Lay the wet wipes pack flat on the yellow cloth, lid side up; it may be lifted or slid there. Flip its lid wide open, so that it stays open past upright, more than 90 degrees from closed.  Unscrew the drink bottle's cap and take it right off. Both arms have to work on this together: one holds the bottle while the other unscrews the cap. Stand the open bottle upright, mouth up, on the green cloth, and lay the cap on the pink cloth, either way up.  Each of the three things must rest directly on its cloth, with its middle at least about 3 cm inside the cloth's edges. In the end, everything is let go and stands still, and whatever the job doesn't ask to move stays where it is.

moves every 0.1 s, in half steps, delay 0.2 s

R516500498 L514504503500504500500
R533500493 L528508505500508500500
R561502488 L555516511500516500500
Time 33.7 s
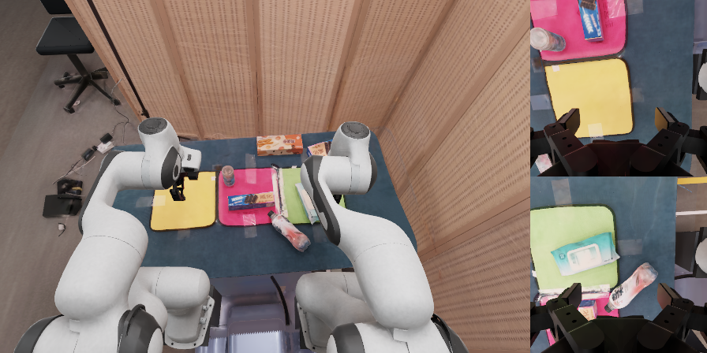C560 R561720365500600499501499400085e561635247 L436719367499600501500501400085e436635248

R586502482 L579524518500524500500
R592504479 L587530518498524498500
R595504473 L592536521498526498500
R593506471 L594538521498528498500
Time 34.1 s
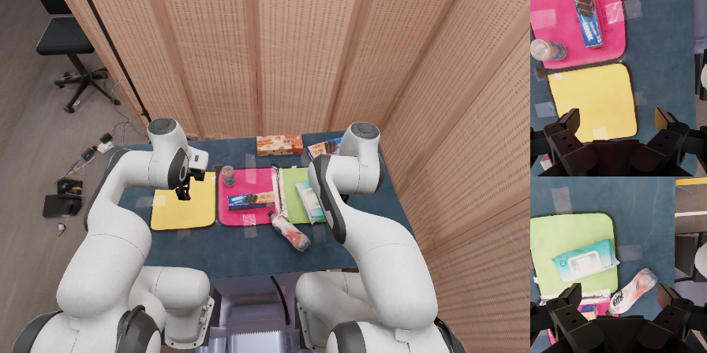C560 R569719365499600499500499400085e561635247 L442720368498600502493502400085e436635249

R593506469 L598536524498530498500
R569506473 L576528519496522496500
R569506473 L578526520496522496500
R573506473 L580526522496524496500
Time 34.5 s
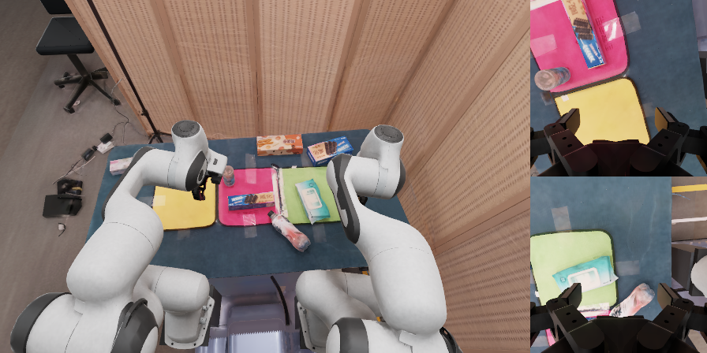C560 R582720362499600499499499400085e560636246 L455724370498600502480502402085e435633254

R585506472 L592530525496528496500
R571504477 L576526519496522498500
R572504481 L580528522496524498500
R574502483 L584530522496526498500
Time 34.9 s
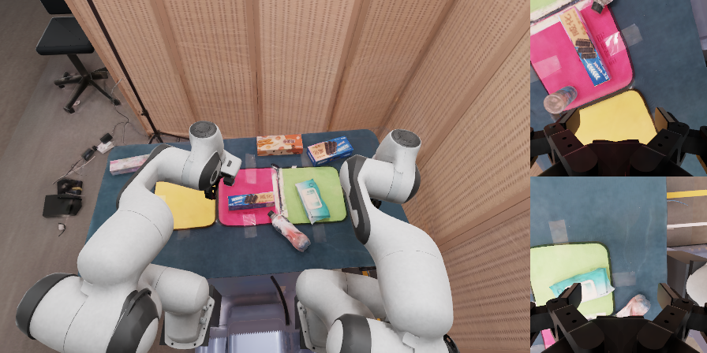C560 R592720359499600499499499400085e560636246 L466727372498600502469502405085e435631260

R584504484 L596532525496528496500
R569504489 L580528520496522496500
R559506492 L582530520496522496500
R549506497 L586530522496524496500
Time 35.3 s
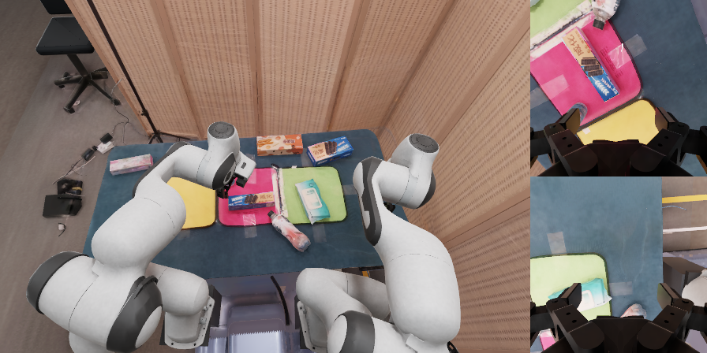C560 R602720356499600500499500400085e560636246 L477730374498600502458501409085e436629267

R546506498 L596532525496528498500
R538506500 L578528520494522497500
R530506501 L582530520494524497495
R522506502 L584532524496526498495
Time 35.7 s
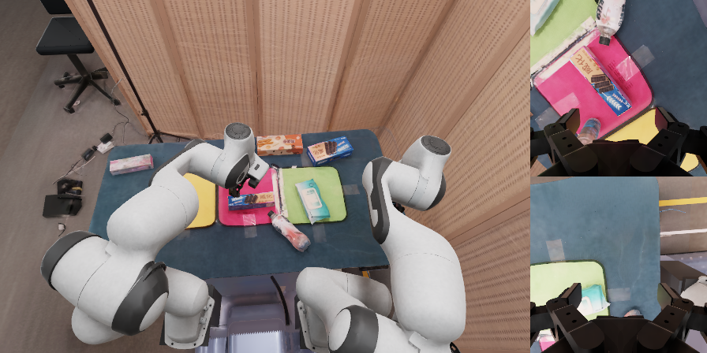C560 R607720355499600499499499400085e560635247 L488733377498600503448501414085e439628275

R518506504 L594534527496528498500
R514506503 L576530521496522498500
R510504503 L578532524496524500500
R506502501 L580532526498526502500
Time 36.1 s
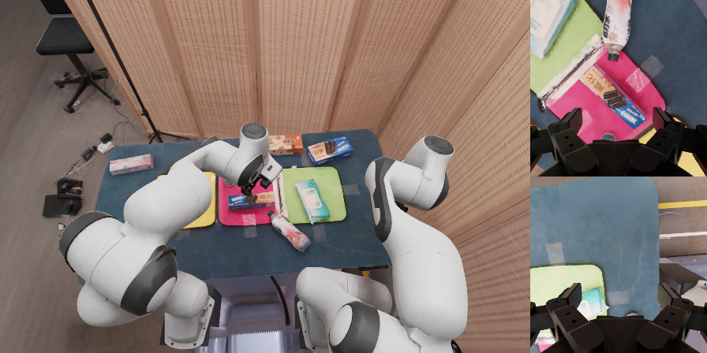C560 R609720355500600499501499400085e561635248 L499736378500600502439501420080e442627283

L590534529500530502500
L574530525500524502500
L578536526498524500500
L580540528498526500500
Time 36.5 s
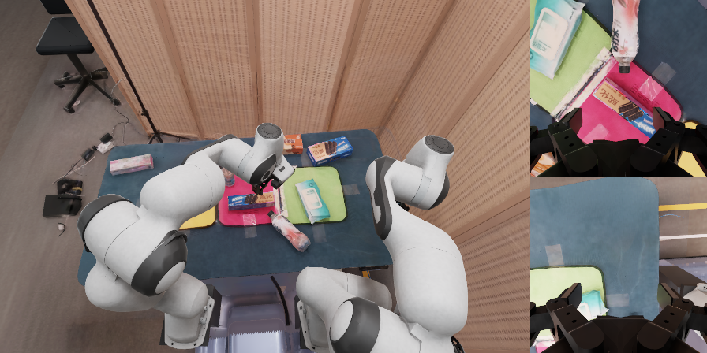C560 R611721355500600498501498400085e561634249 L510739381500600501431501428080e446628292

L587544531498530500500
L572538525498524502500
L576544525498524502500
L578548526500524500500
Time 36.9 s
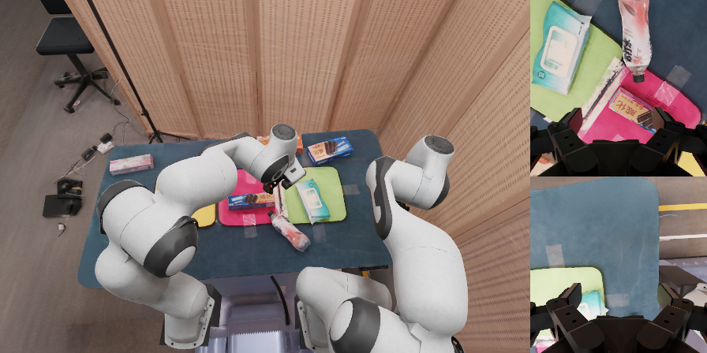C560 R611721355500600498501498400085e561634249 L519743383500600501424501435080e449630299

L588554529500528500500
L572546523500522500500
L576550523498522500500
L578552526498524500500
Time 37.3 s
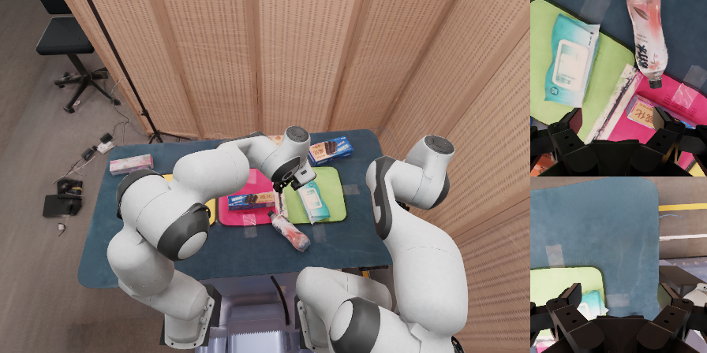C560 R611721355500600498501498400085e561634249 L531748385500600501417501445080e454634309

L586554528498528500500
L572546523500522500500
L570546523500520500500
L564542520500520500500
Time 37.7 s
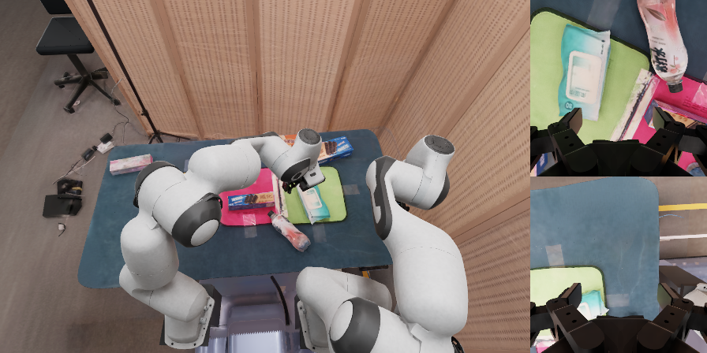C560 R611721355500600499501499400085e561634249 L541754387500600501411500453080e459638317

L558538520500518500500
L552534519498516500500
L545532516498514500500
L537526516500512502500
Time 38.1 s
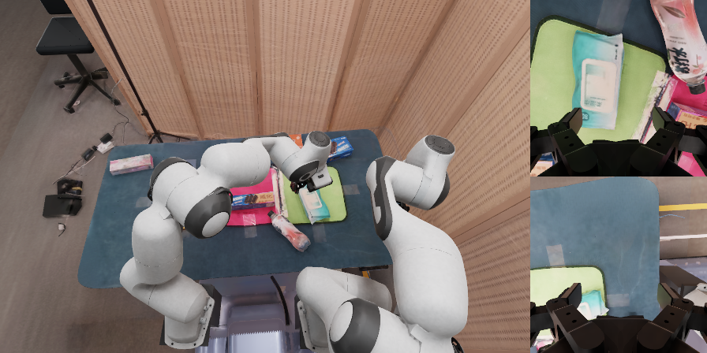C560 R611721355500600499501499400085e561634249 L549759389500600501408501460080e464643322

L529524513500512502500
L525520510500510502500
L523520508500510502500
L523518508500510502500
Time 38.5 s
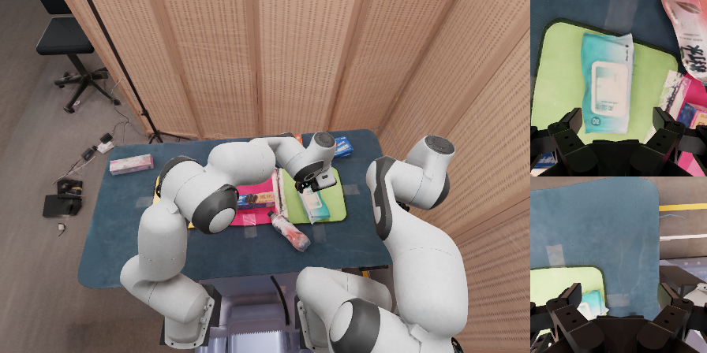C560 R611721355500600499501499400085e561634249 L553761390501600501407501464080e467646326

L523520508498510504500
L517516508498508504500
L512514505498506504500
L506512505498506504500
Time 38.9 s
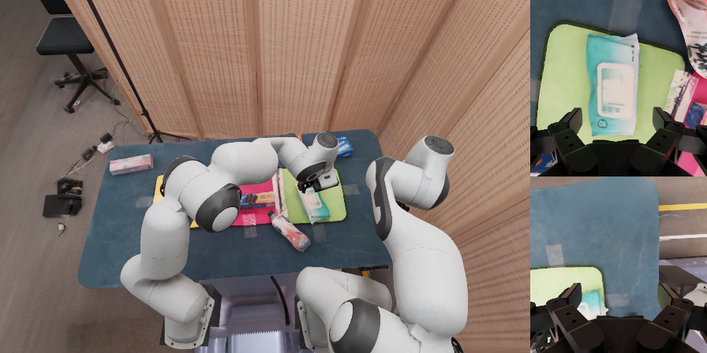C560 R611721355500600499501499400085e561634249 L556763391502600501406502467080e468648327

L502510504500504504500
L500508502500504504500
L500508502500504504500
L500508500
